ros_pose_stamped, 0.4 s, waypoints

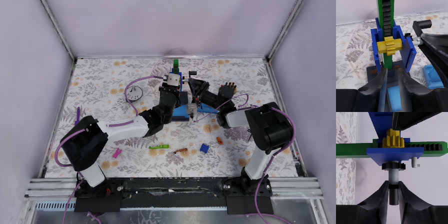R 418 -80 191, 54 84 -1, 2 0 100, 15. L 371 -6 208, 97 -23 -12, -23 -97 1, 17. Camera -192 20 958, 51 0 -86, -1 -100 0
right_pose: {position: {x: 0.4181, y: -0.0804, z: 0.1914}, orientation: {x: 0.204, y: 0.681, z: 0.676, w: 0.193}}
right_gripper: {position: 0.0155}
left_pose: {position: {x: 0.3708, y: -0.0058, z: 0.2084}, orientation: {x: 0.745, y: -0.084, z: 0.657, w: 0.079}}
left_gripper: {position: 0.0172}

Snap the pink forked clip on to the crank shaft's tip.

right_pose: {position: {x: 0.4167, y: -0.0786, z: 0.1922}, orientation: {x: 0.202, y: 0.683, z: 0.676, w: 0.191}}
right_gripper: {position: 0.0003}
left_pose: {position: {x: 0.3481, y: -0.0052, z: 0.2116}, orientation: {x: 0.751, y: -0.110, z: 0.643, w: 0.099}}
left_gripper: {position: 0.0161}
